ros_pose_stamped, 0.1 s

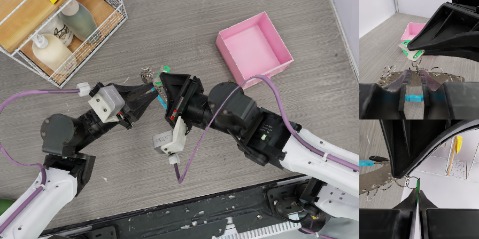R 330 -1 222, 56 76 -34, 28 21 94, 4. L 320 34 202, 39 -92 3, -92 -39 0, 12. Camera 141 5 764, 18 -4 -98, -22 -98 0
right_pose: {position: {x: 0.3302, y: -0.0006, z: 0.2217}, orientation: {x: 0.293, y: 0.764, z: 0.554, w: 0.153}}
right_gripper: {position: 0.0040}
left_pose: {position: {x: 0.3201, y: 0.0337, z: 0.2021}, orientation: {x: 0.581, y: -0.383, z: 0.599, w: 0.396}}
left_gripper: {position: 0.0116}

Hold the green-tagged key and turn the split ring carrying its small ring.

right_pose: {position: {x: 0.3292, y: 0.0042, z: 0.2249}, orientation: {x: 0.293, y: 0.763, z: 0.555, w: 0.153}}
right_gripper: {position: 0.0000}
left_pose: {position: {x: 0.3192, y: 0.0355, z: 0.1975}, orientation: {x: 0.608, y: -0.395, z: 0.572, w: 0.384}}
left_gripper: {position: 0.0114}
